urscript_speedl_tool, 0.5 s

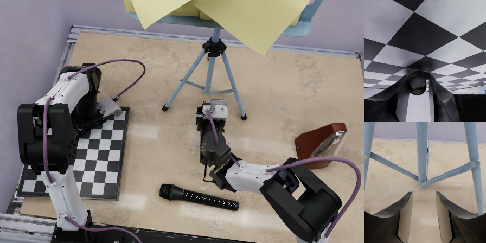R 88 791 408, 6 2 100, 100 -1 -6, 32. L -342 883 352, -26 94 -21, 58 -3 -81, 24. Camera 918, 0 91 41, 100 0 0

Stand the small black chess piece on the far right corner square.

speedl(in_tool([0.000, 0.000, 0.000, 0.00, 0.00, 0.00]), a=5) # right
rq_move(161) # right
speedl(in_tool([0.054, 0.007, -0.031, 0.00, 0.67, -0.06]), a=5) # left
rq_move(207) # left
